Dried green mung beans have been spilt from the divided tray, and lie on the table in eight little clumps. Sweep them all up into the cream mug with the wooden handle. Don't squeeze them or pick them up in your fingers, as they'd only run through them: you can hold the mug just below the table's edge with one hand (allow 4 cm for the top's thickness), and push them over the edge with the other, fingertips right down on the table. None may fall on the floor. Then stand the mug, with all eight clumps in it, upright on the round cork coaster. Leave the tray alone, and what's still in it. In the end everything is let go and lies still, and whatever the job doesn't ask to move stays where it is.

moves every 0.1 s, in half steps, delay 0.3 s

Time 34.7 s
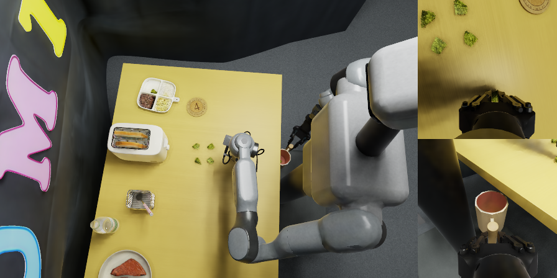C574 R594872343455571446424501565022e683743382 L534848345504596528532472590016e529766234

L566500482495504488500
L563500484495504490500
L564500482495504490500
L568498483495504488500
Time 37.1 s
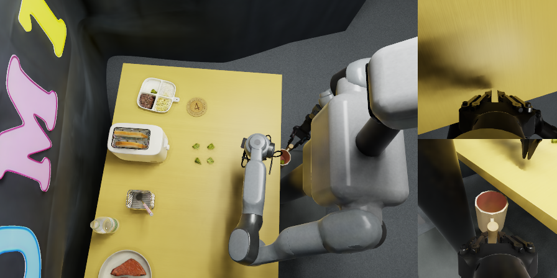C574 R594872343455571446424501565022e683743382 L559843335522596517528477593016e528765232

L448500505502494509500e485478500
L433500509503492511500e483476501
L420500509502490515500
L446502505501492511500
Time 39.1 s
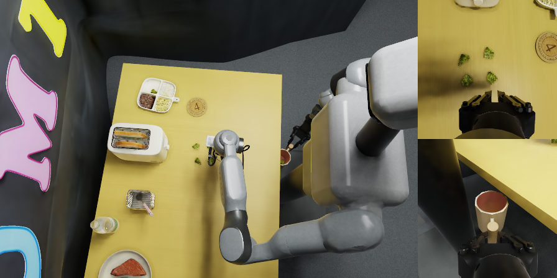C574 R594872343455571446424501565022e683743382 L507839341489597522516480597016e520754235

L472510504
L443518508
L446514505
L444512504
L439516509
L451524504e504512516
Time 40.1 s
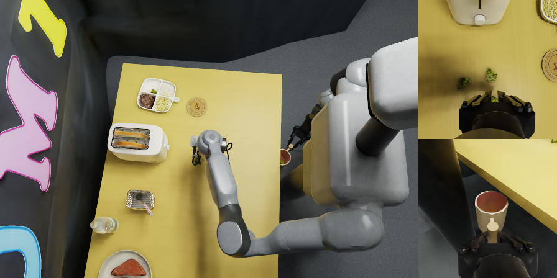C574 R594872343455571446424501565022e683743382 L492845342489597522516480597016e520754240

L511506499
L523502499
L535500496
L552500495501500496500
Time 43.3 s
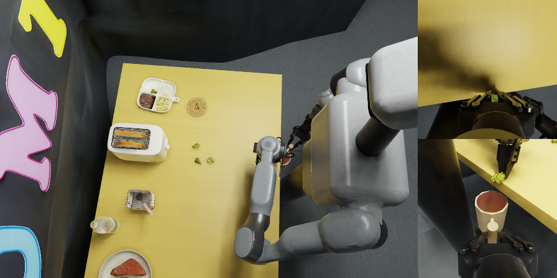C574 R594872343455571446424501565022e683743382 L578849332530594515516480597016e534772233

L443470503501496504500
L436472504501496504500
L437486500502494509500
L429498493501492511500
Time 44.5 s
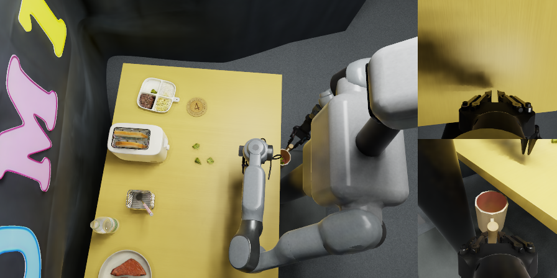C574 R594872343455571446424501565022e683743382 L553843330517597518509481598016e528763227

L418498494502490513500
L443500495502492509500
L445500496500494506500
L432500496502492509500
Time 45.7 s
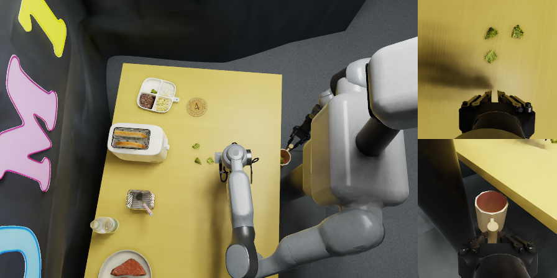C574 R594872343455571446424501565022e683743382 L518843327496598519498480598016e525757222

L445470496
L453474496
L480492496
hold
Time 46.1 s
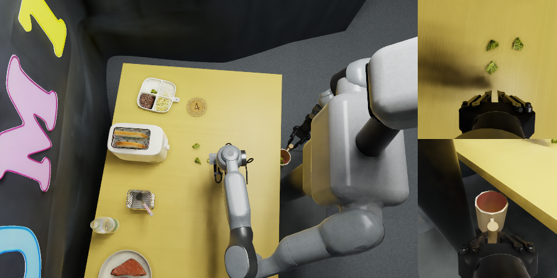C574 R594872343455571446424501565022e683743382 L511841326493598520497480598016e525755221

hold
L470510495
L442518493
L446512492
L445510496
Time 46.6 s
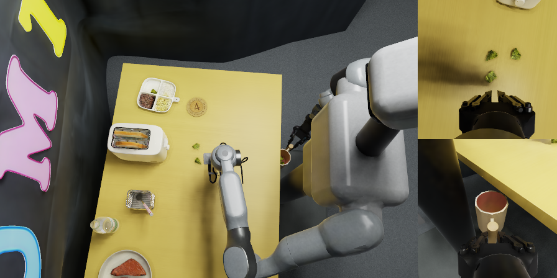C574 R594872343455571446424501565022e683743382 L506839326493598520497480598016e523753221

L440516498
L451524496e505514512
L480528498e510522507
L503526503
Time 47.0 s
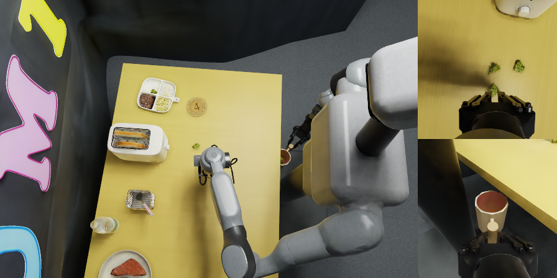C574 R594872343455571446424501565022e683743382 L496843324493598520497480598016e523753223

L501520502
L502510501
L510506501
L524500505
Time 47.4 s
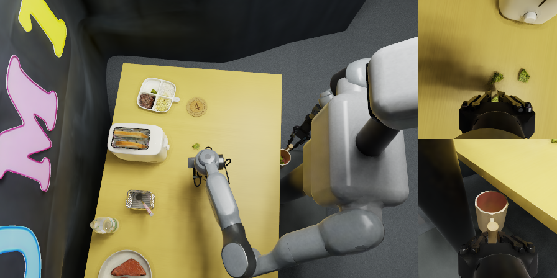C574 R594872343455571446424501565022e683743382 L492848324492598520496480598016e524756224

L536500505
L553500506501500498500
L563500507499500496500
L569500508500502494500
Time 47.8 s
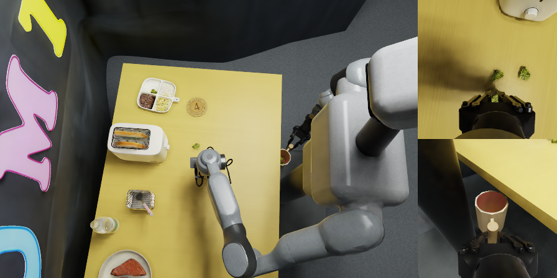C574 R594872343455571446424501565022e683743382 L495848324492598520496480598016e524757224

L570500509502502492500e519522493
L569500506502502492500e519522493
L567500506500502492500
L569500506500502492500
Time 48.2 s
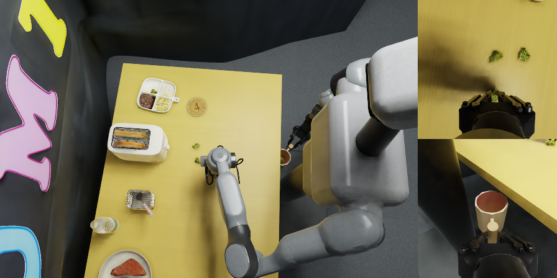C574 R594872343455571446424501565022e683743382 L506849326496598520495480598016e526759223

L569500508500502492500
L571500507500502492500
L569498508500502492500
L571500507500504492500
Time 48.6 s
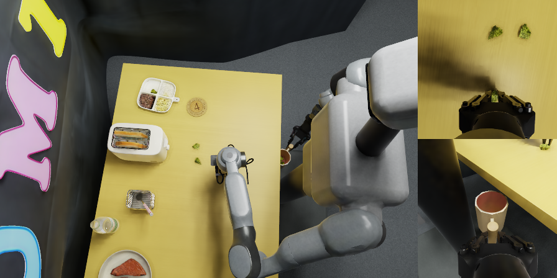C574 R594872343455571446424501565022e683743382 L519849327501598520495480598016e529762222

L570500509500502492500
L570498509500502492500
L571500507500502492500
L571500507502502492500
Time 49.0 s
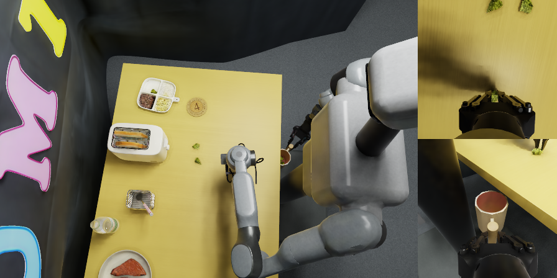C574 R594872343455571446424501565022e683743382 L532849328507598520495480598016e531765222

L570498509502502492500
L569498506500502492500e502506507
L569498506500504492500e501506511
L567500508500504492500
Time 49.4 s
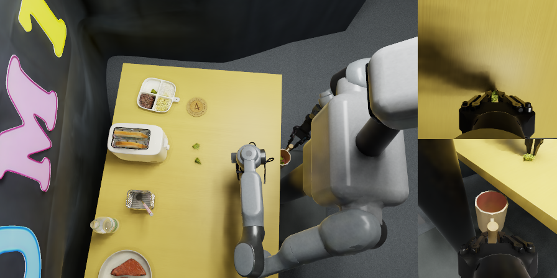C574 R594872343455571446424501565022e683743382 L546849329512597521495480598016e533768223

L568498510500502492500
L569498508500502492500
L569498506502502492500
L569498508502502492500
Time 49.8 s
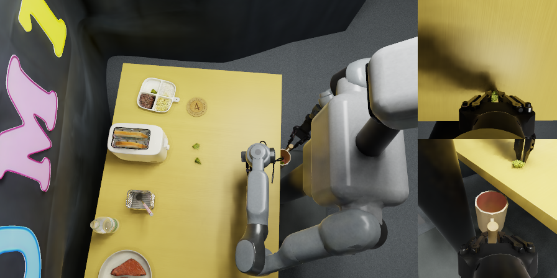C574 R594872343455571446424501565022e683743382 L559849330518596520496480598016e535770224

L569498508500502492500
L560498508500502494500
L550498507501502496500
L528492504e494496506
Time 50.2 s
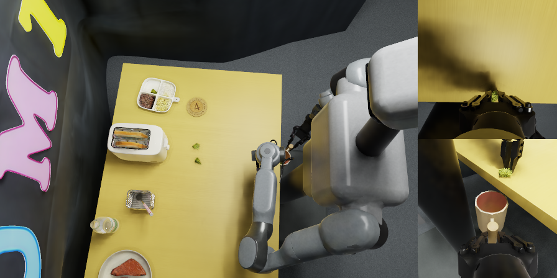C574 R594872343455571446424501565022e683743382 L573849331524595520496480598016e538773226

L512488502e486488504
L470476503
L446466505501498502500
L446474505
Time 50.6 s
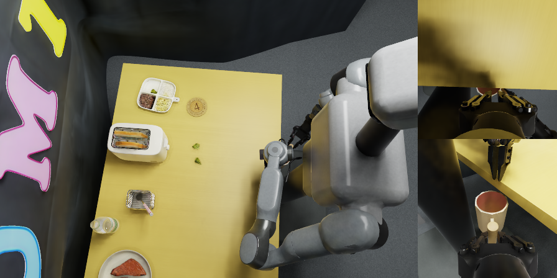C574 R594872343455571446424501565022e683743382 L581848332527594520496480598016e538775228

L448488501500498506500
L437496495500500508500
L422498495501498511500
L423500493499496510500
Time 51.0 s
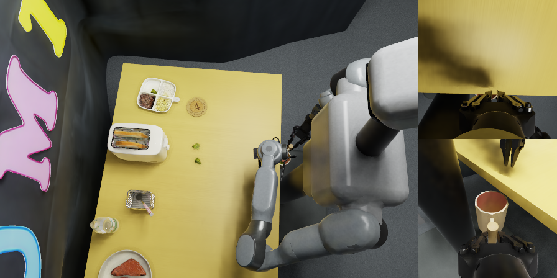C574 R594872343455571446424501565022e683743382 L573844332525595521496480598016e535771227

L422500495499496510500
L421500497501498511500
L422500495501498511500
L420500495498496512500
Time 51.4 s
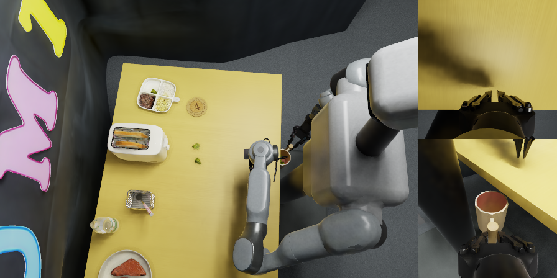C574 R594872343455571446424501565022e683743382 L559843331519596520496480598016e532767225

L422498495498496512500
L425498494501498511500
L423500493501498511500
L422500495499496510500
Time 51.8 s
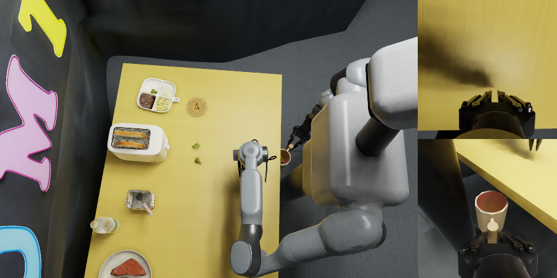C574 R594872343455571446424501565022e683743382 L545843330512597520496480598016e529763224

L422498495499496510500
L420498496501498511500
L422498495501498511500
L423500493499496510500
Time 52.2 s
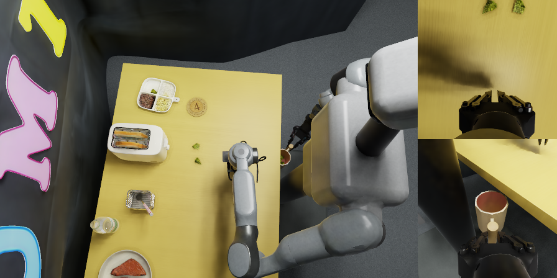C574 R594872343455571446424501565022e683743382 L531843329505598520497480598016e527760223

L423500493499496510500
L422498495500498513500
L426496496501498511500
L432498496500498508500
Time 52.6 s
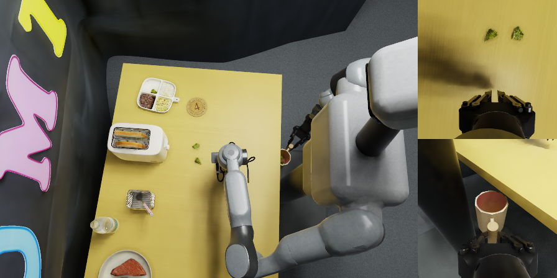C574 R594872343455571446424501565022e683743382 L516843327498598520497480598016e525757223

L439498496500498508500
L452498498500498506500
L473498500
L464482502
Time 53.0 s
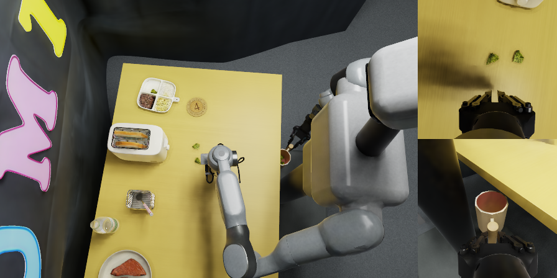C574 R594872343455571446424501565022e683743382 L503843326492598519497480598016e524755223

L448466501
L454472499
L481490501e502502499
Le505508497
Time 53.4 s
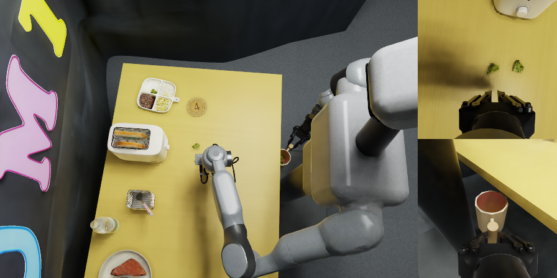C574 R594872343455571446424501565022e683743382 L496842325491598519497480598016e523753224

hold
hold
hold
L469506499
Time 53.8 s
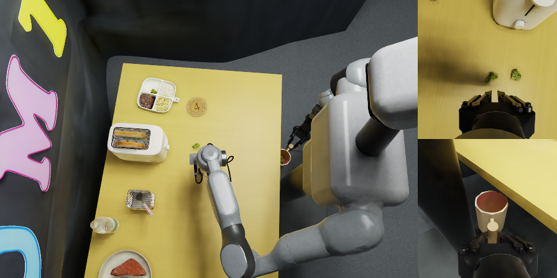C574 R594872343455571446424501565022e683743382 L492839325490598519497480598016e522752224

L440514497
L450510493
L454512494
L448518499
L457526495e502512513
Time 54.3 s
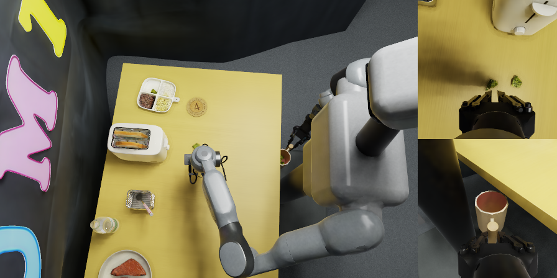C574 R594872343455571446424501565022e683743382 L486841325490598519497480598016e521752226

L481528494e508516507
L504528501
L502522501
L506512500
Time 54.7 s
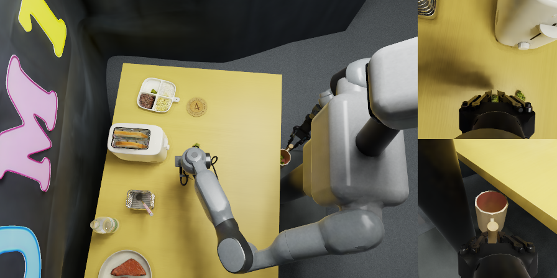C574 R594872343455571446424501565022e683743382 L478845324489598519497480598016e521753229

L513506500
L527502502
L537502501
L557502505
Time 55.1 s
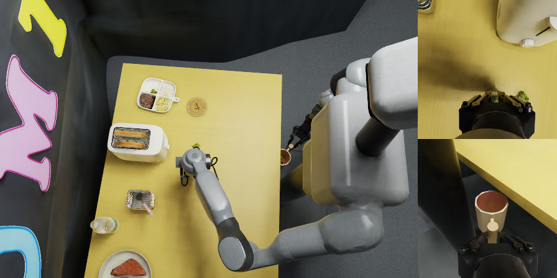C574 R594872343455571446424501565022e683743382 L478848325490598520497480598016e522755229

L569502506501502496500
L577502507500504492500
L575500506501504490500
L573500508500502492500e519522487
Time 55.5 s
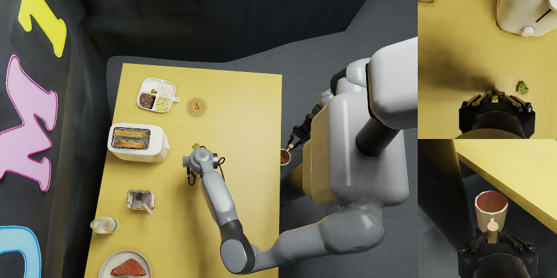C574 R594872343455571446424501565022e683743382 L486848325490598519497480598016e523756227

L574500504500502492500e521524487
L577500509502502492500
L575500506500502492500
L575500506500502492500
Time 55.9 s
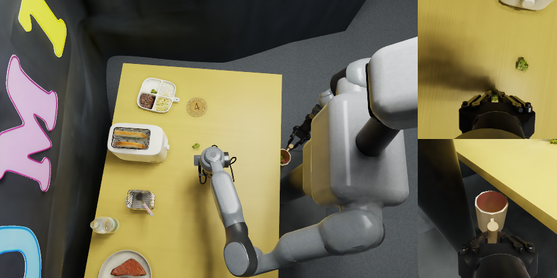C574 R594872343455571446424501565022e683743382 L501849326496598519497480598016e526759225

L575500506500502492500
L576500504500502492500
L576500504501504490500
L576500504501504490500
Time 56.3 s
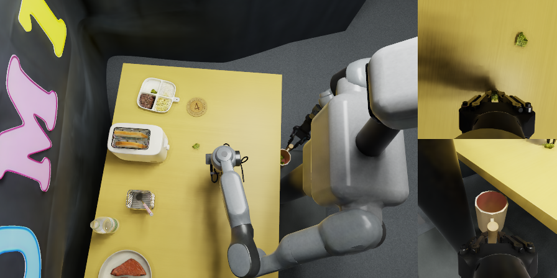C574 R594872343455571446424501565022e683743382 L515849328501598520497480598016e529762224

L574500504500502492500
L576500504500502492500
L576500504500502492500
L576498504500502492500
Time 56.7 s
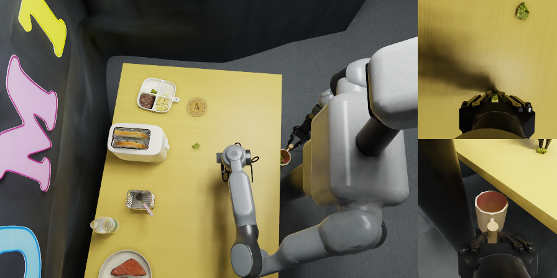C574 R594872343455571446424501565022e683743382 L529849329507598520497480598016e531765223

L580498505500502492500e505506506
L577498507500502492500e502506507
L575500506500504492500
L575498506501504490500
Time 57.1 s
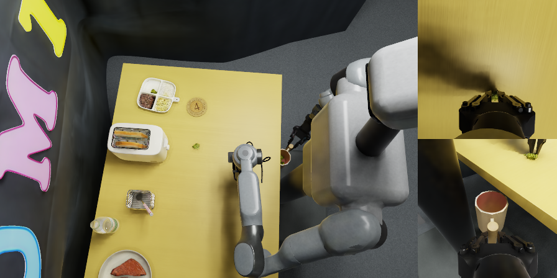C574 R594872343455571446424501565022e683743382 L543849329513597520497480598016e534768223

L577498507501502490500
L575498506500502492500
L576498504500502492500
L576498504500502492500
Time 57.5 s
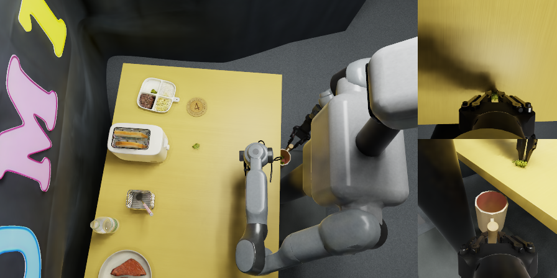C574 R594872343455571446424501565022e683743382 L558849331519596520497480598016e535770225

L576498504500504492500e507510512
L565498505500504494500e502506513
L553498504501502496500
L529494502
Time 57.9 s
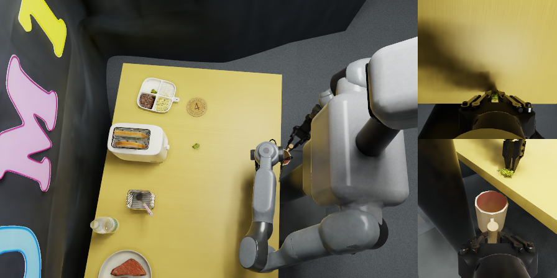C574 R594872343455571446424501565022e683743382 L572849332524595520497480598016e538774226

L515488500
L475476505
L448466507501500502500e468470501
L445472508e468470501
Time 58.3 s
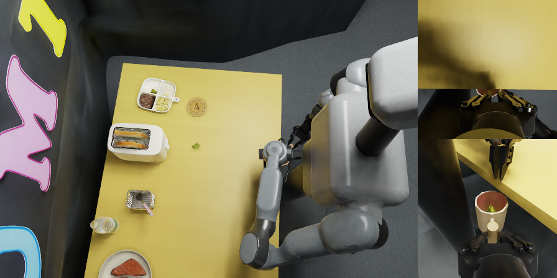C574 R594872343455571446424501565022e683743382 L580848332527594520498480598016e538775228

L444488506502500509500
L436498506502502513500
L423500506502500515500
L423500506502500513500
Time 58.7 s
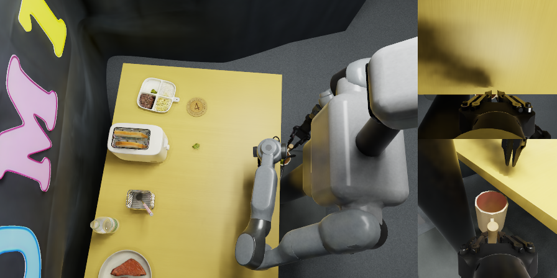C574 R594872343455571446424501565022e683743382 L572843333525595521499479598016e534770228

L422500508502500513500
L423500506502500513500
L424500508502500513500
L422500508502500513500
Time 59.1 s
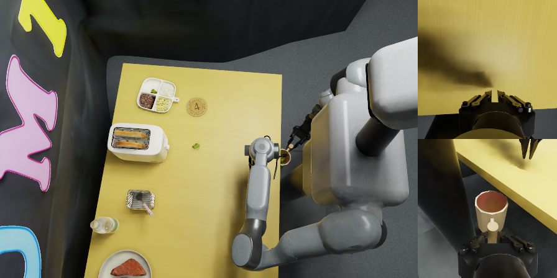C574 R594872343455571446424501565022e683743382 L559843335516596522502478597016e531767228

L425500506502502513500
L425500506502502513500
L422500508502500513500
L422498508502500513500
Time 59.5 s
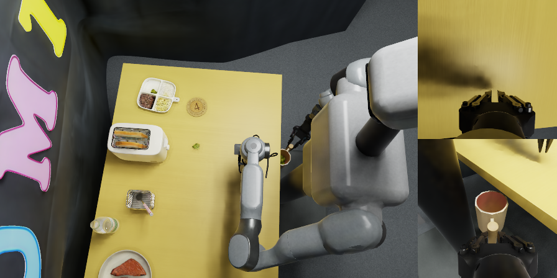C574 R594872343455571446424501565022e683743382 L544843336508597523505476597016e528763228

L424498508502500513500
L424498508502500513500
L425500506502502513500
L425498506502502513500
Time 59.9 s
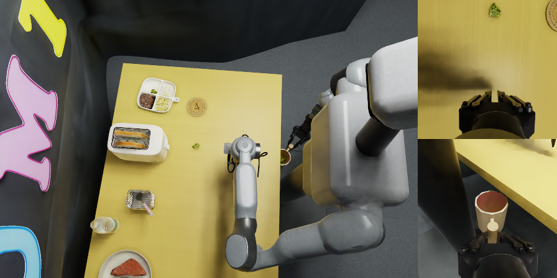C574 R594872343455571446424501565022e683743382 L529843338499597525508476597016e525760229

L425498506502500513500
L426498509502500513500e500502506
L427500507502500513500e502506507
L438502506501500511500
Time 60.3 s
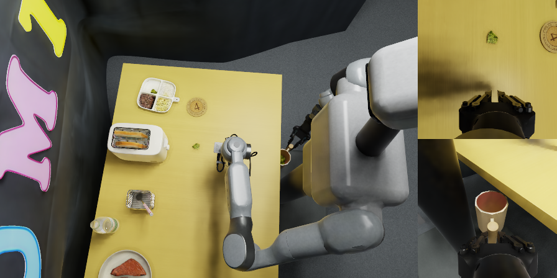C574 R594872343455571446424501565022e683743382 L514843339490596526512475596016e523757229

L448502505502500509500
L456498506502500507500
L475500501
L465484504
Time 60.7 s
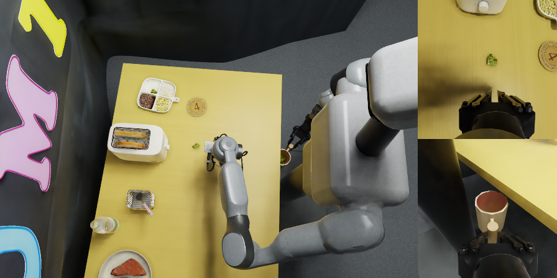C574 R594872343455571446424501565022e683743382 L501843340482595527515475596016e523757231

L450468508
L456472506e496498505
L483490501e504508501
L504504499
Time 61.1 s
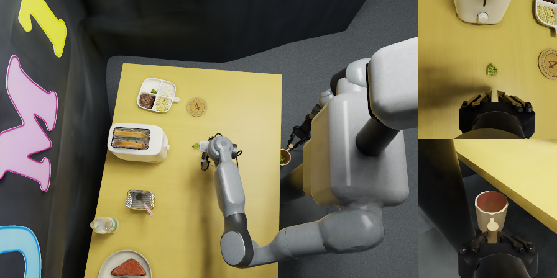C574 R594872343455571446424501565022e683743382 L494841341481594528515475596016e522756232

hold
hold
hold
L472508504
